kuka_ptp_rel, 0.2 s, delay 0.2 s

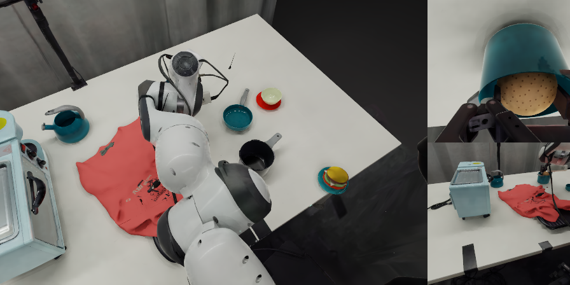R joints -7 73 -30 -52 44 151 -17, 834 -372 81, 50 -24 -83, 42 91 -1, 62. Camera 209 11 871, 38 -34 -86, -66 -75 0

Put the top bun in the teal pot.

PTP_REL {A1 0.00, A2 0.11, A3 -0.27, A4 0.41, A5 -0.10, A6 -0.35, A7 0.54}
GRIP(51.6)
